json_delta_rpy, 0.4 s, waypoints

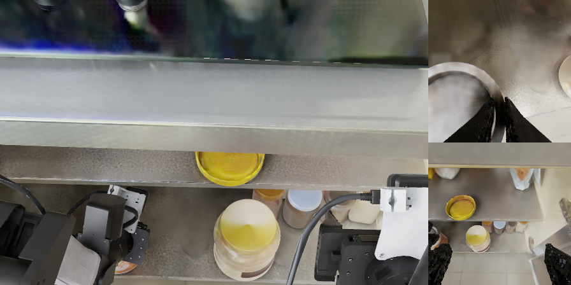R 272 -235 552, 84 0 -55, 0 -100 0, 94. L 422 99 149, 62 -16 -77, -24 -97 1, 14. Camera 35 -69 1099, 52 2 -85, 3 -100 0

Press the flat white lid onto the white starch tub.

{"right": {"position": {"x": 0.0, "y": 0.0, "z": 0.1}}, "left": {"position": {"x": -1.6, "y": 4.0, "z": -18.4}, "rotation": {"roll": 0.3, "pitch": 0.7, "yaw": 2.1}, "grip": 0.10}}
